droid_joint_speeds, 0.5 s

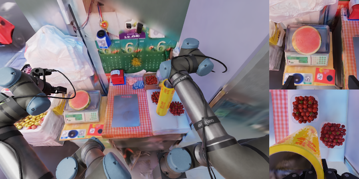R joints -80 -77 -97 -97 91 10, 407 -364 532, -1 0 -100, 0 -100 0, 11. L joints -45 -54 -110 -86 73 40, 369 364 593, 46 0 -89, 1 -100 0, 87. Camera -104 -66 1166, 62 -3 -78, -8 -100 -2

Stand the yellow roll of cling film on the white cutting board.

[0.00, 0.00, 0.00, 0.00, 0.00, 0.00, 0.62, 0.00, 0.00, 0.00, 0.00, 0.00, 0.00, 0.00]
